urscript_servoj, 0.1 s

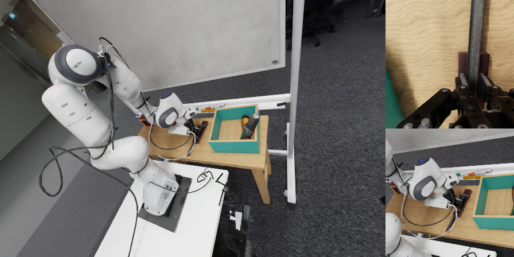R joints 17 10 -26 -165 10 173 -11, 317 -92 -9, -4 -7 -100, 14 99 -7, 19. Camera -149 -564 700, 51 51 -69, 30 -86 -41
servoj([0.2954, 0.1798, -0.4580, -2.8854, 0.1665, 3.0268, -0.1903])
rq_move(198)

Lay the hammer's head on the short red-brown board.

servoj([0.3137, 0.1706, -0.4775, -2.8899, 0.1525, 3.0226, -0.1777])
rq_move(141)
